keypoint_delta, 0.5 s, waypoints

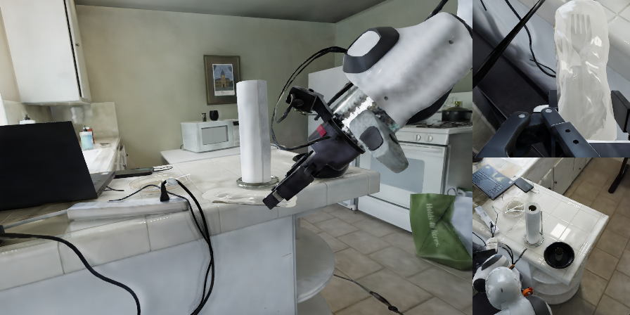R 59 162 440, -67 68 30, 40 -1 92, 53. Camera 539, -1 19 98, 100 7 0

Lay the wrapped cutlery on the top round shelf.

R648622467544500597533501509
